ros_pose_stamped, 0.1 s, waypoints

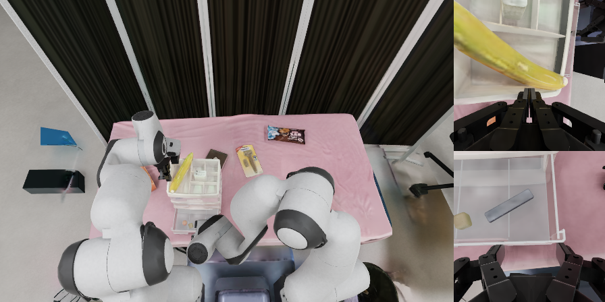R 226 123 33, 41 -5 -91, -8 -100 2, 65. L 409 284 245, -19 -6 -98, -98 -1 19, 2. Camera -99 26 1244, 53 1 -85, -1 -100 -2
right_pose: {position: {x: 0.2265, y: 0.1235, z: 0.0330}, orientation: {x: 0.976, y: -0.039, z: 0.213, w: 0.018}}
right_gripper: {position: 0.0647}
left_pose: {position: {x: 0.4086, y: 0.2845, z: 0.2449}, orientation: {x: 0.709, y: -0.698, z: -0.045, w: 0.089}}
left_gripper: {position: 0.0016}

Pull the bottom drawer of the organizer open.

right_pose: {position: {x: 0.2181, y: 0.1210, z: 0.0327}, orientation: {x: 0.979, y: -0.038, z: 0.199, w: 0.009}}
right_gripper: {position: 0.0536}
left_pose: {position: {x: 0.4048, y: 0.2839, z: 0.2395}, orientation: {x: 0.707, y: -0.699, z: -0.051, w: 0.100}}
left_gripper: {position: 0.0005}
